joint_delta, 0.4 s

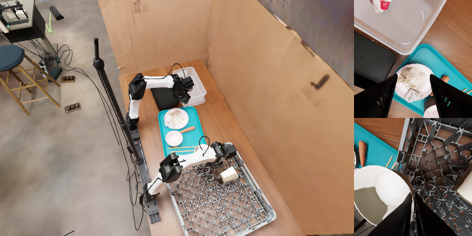R joints 2 116 106 -78 -14 -21, 399 -194 164, 4 24 -97, 41 -89 -20, 4. L joints 5 105 86 -57 -4 -28, 398 289 143, 23 7 -97, 53 -85 6, 65. Camera 91 -505 1277, 16 50 -85, 95 -31 0

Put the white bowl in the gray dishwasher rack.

R291451486494494473496 L382347310449501483501
